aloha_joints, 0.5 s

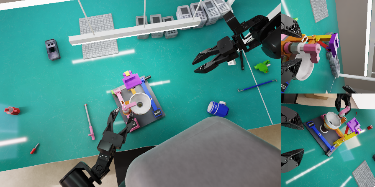R joints -59 -71 61 -98 -49 37 70, 414 -245 222, -8 73 -67, 89 -25 -37, 46. L joints 35 57 -31 -132 20 -8 24, 299 94 153, 83 -49 -25, -51 -86 -1, 50. Camera 168 51 861, 27 -6 -96, -21 -98 0
[0.618, 0.988, -0.537, -2.310, 0.349, -0.134, 0.424, 0.54, -1.028, -1.244, 1.064, -1.711, -0.857, 0.652, 1.217, 0.50]

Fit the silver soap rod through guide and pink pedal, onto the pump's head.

[0.711, 1.061, -0.510, -2.325, 0.334, -0.217, 0.466, 0.58, -1.028, -1.244, 1.064, -1.711, -0.857, 0.652, 1.217, 0.49]
